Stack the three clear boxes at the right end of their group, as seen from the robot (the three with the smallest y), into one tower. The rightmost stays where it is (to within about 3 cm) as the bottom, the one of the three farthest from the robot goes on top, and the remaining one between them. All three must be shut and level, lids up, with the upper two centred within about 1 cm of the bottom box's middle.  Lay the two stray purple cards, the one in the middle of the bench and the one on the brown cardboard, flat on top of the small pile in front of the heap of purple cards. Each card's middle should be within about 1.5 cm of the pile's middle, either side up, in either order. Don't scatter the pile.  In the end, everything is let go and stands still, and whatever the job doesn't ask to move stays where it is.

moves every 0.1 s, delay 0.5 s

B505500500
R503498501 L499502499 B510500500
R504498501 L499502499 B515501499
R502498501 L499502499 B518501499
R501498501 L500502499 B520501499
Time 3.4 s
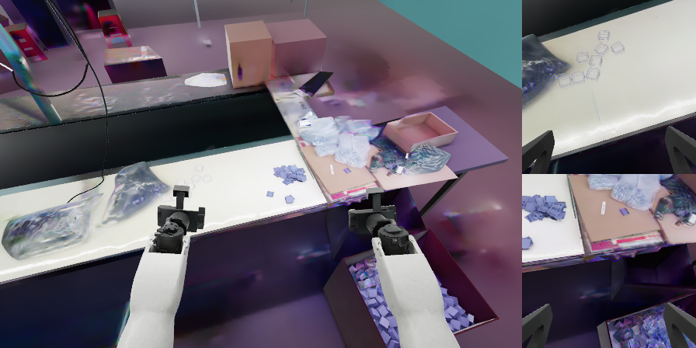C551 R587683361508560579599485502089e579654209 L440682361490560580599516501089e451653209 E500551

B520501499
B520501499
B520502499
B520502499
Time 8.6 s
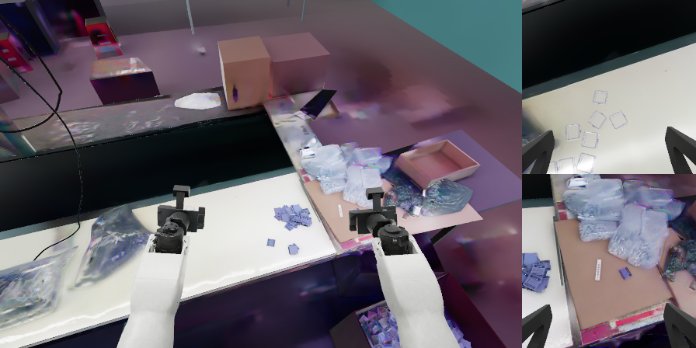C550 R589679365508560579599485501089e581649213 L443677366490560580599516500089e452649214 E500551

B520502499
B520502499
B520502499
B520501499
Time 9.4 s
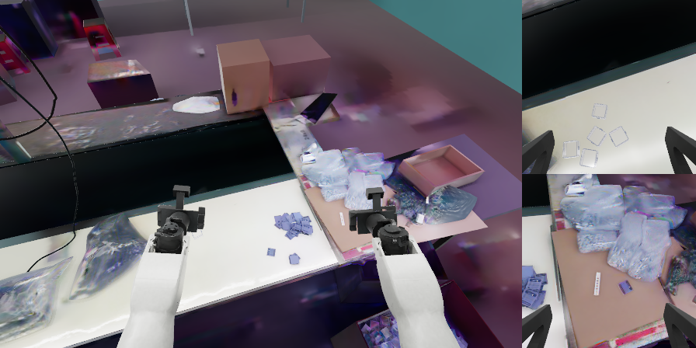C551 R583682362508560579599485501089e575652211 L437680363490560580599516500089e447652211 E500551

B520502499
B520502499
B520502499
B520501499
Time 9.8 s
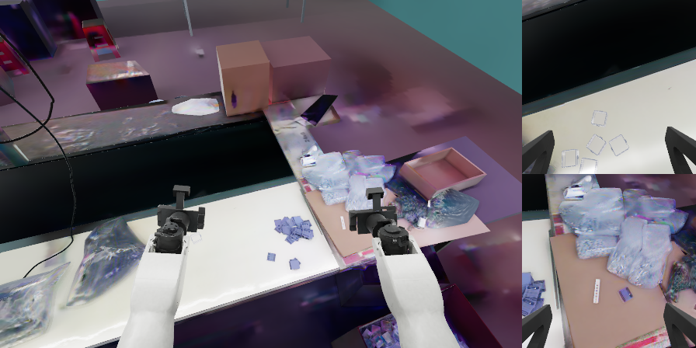C551 R588679360508560579599485501089e579649209 L442677362491560580599516500089e451649210 E500551

B520501499
B520501499
B520502499
B520502499
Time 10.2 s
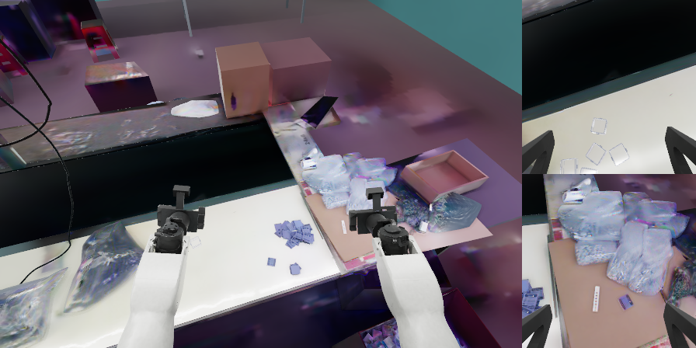C550 R584677361507560579599485502089e577648210 L438676361490560579599516501089e449647210 E500551

B520502499
B520502499
B520501499
B520501499
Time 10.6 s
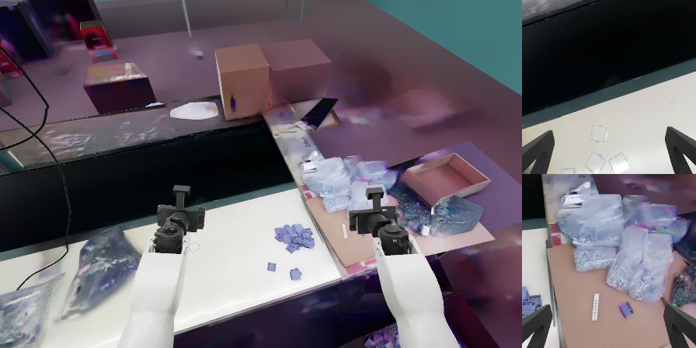C550 R588682366508560579599485501089e579652214 L441680367490560580599516500089e451652215 E500551

B520501499
B520501499
B520502499
B520502499
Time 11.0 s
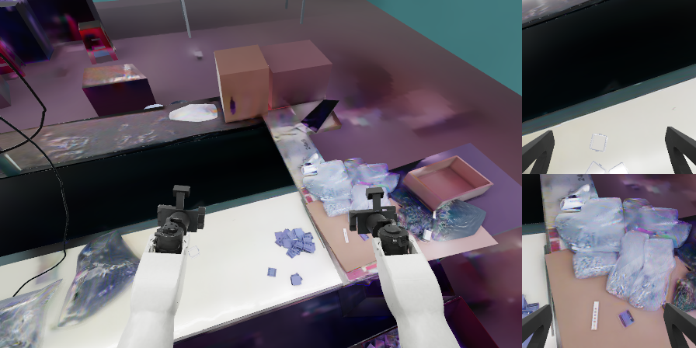C551 R584686358508560579599485502089e577656207 L438684358490560580599516501089e449656206 E500551

B520502499
B521502499
B521501499
B521501499
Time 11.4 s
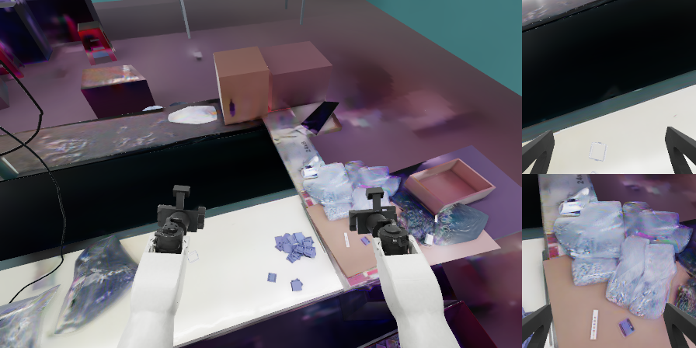C550 R587679361508560579599485502089e580649209 L441677361490560580599516501089e452649209 E500551

B520501499
B520501499
B520502499
B520502499
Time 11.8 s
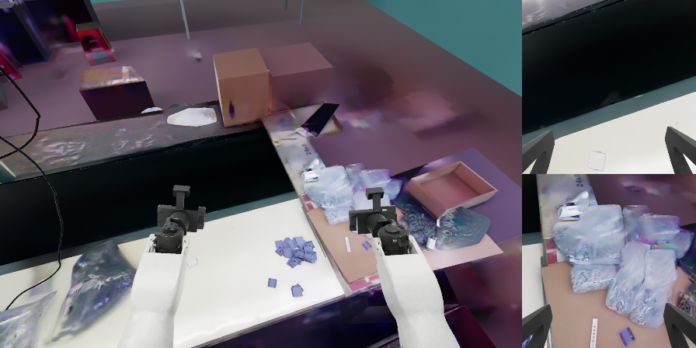C551 R585681362508560579599485501089e577651211 L439679363490560580599516501089e449651211 E500551

B520502499
B520502499
B515501499
B510501499
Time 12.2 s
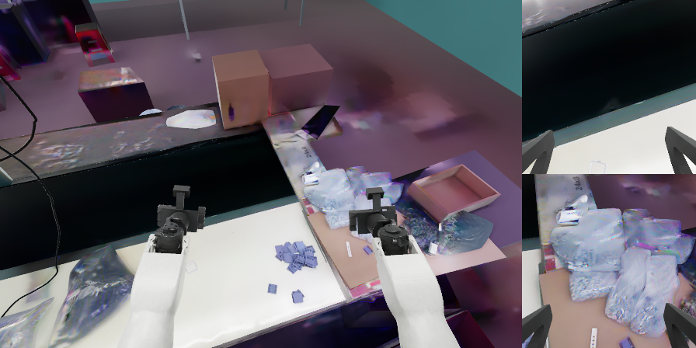C551 R585680364508560579599485502089e578651212 L438679364490560580599516501089e449650212 E500551

B505501499
hold
hold
hold
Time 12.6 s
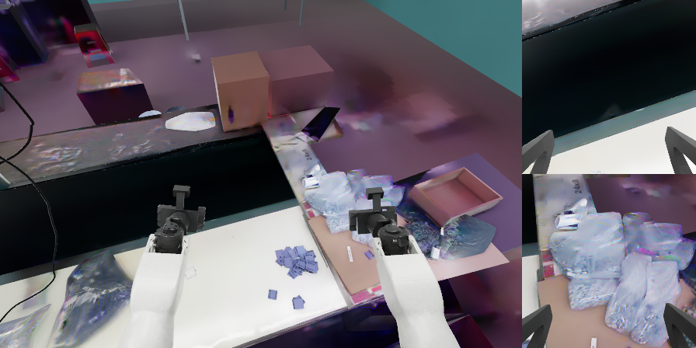C550 R582676362508560579599485501089e574646210 L436675363490560580599516500089e446646211 E500551

L501500501e499500501
L506499504500502500500e497500503
L513499507500504499500e494499506
L521499510499506498500e490499510
L525498512499507498500e486498513
L529497514499508499500e482497516
L532499513498510499500e480496518
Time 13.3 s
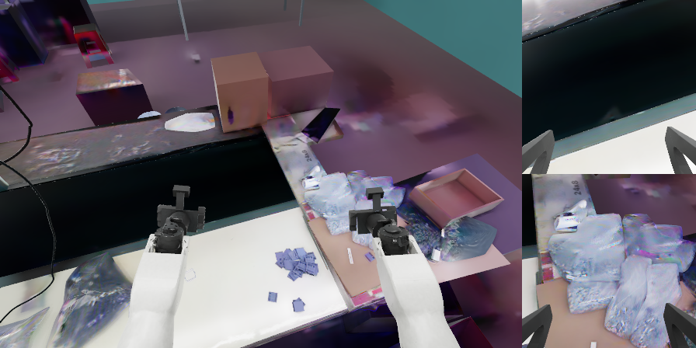C551 R587679356508560579599485502089e579649205 L441677357490560580599516500089e450649206 E500551

L533501512497511499500e478495520
L533503510496511500500e475493522
L533506507495512500500e473492523
L530509504495512501500e471490524
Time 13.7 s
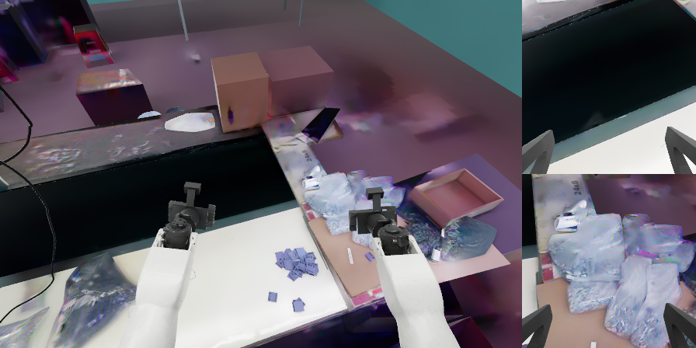C551 R587679356508560579599485502089e579649205 L451677360499561579599513492089e447648208 E500551

L524513501494512502500e470488524
L520518497492512503500e468486525
L513521493491511503500e468484525
L505523490490510504500e466482524
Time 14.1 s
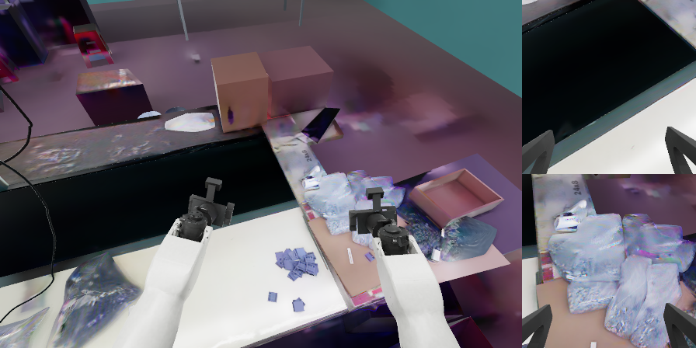C551 R587679356508560579599485502089e579649205 L467679363513565575597509476089e439646216 E500551

L496526487490509506500e466481523
L488529484489508506500e466479522
L479530482488507507500e466477520
L469530481488505508500e466476518
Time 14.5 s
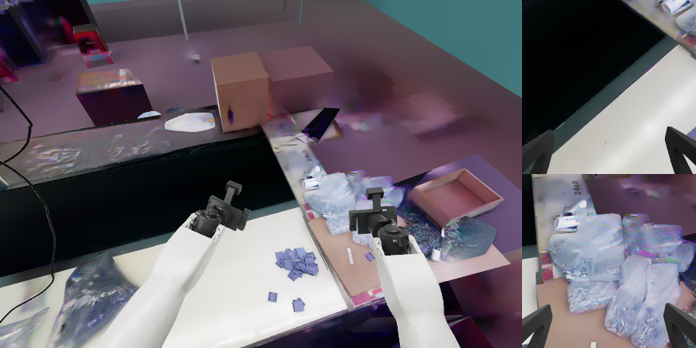C551 R587679356508560579599485502089e579649205 L482687360526573563590506456089e427641225 E500551

L460529481488503508500e466474517
L453528479488502508500e467473514
L446526479488501509500e468473512
L442523479489500509500e469473510
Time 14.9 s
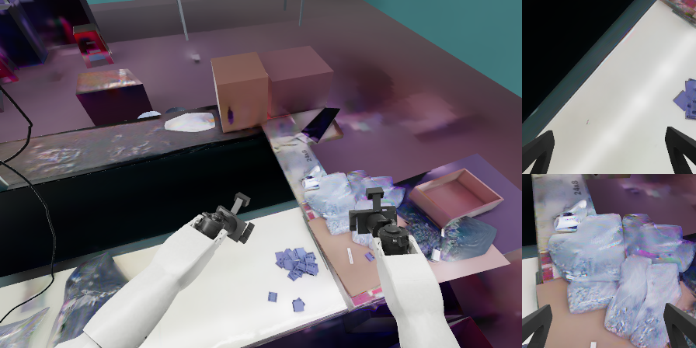C551 R587679356508560579599485502089e579649205 L483699353528583548583504445089e417635232 E500551

L440519479489499508500e471473508
L439516479490498508500e473474506
L439513480491497508500e476476505
L442510481491496507500e478477503
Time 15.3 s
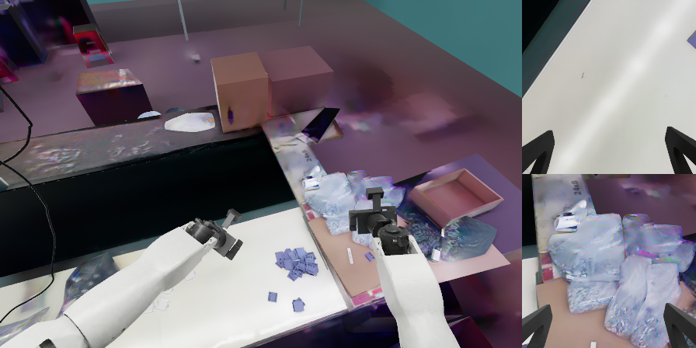C551 R587679356508560579599485502089e579649205 L471712342522593531580501440089e405626238 E500551

L446507483492496506500e481479503
L452504485494496506500e483481502
L458502487495496505500e486484501
L465501490496497504500e489487500
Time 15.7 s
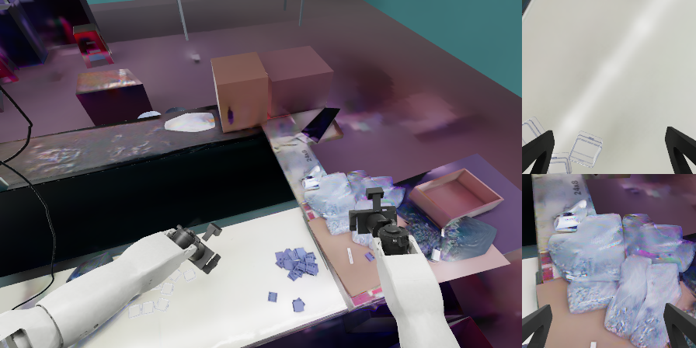C551 R587679356508560579599485502089e579649205 L451722331512598515580499440089e394617241 E500551

L474500493497498503500e492491500
L484499496498499502500e495494500
L494499499e498497500
L498499500
